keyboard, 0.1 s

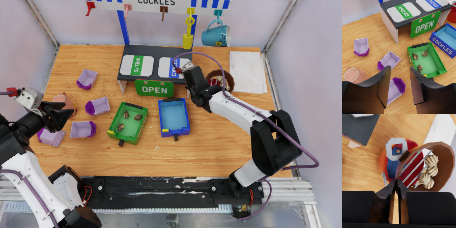R 162 737 489, 18 65 73, 74 -58 33, 4. L -333 595 326, 51 21 84, 86 1 -52, 35. Camera 855, 1 89 46, 100 -2 0

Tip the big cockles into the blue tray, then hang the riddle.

R> a1 x4
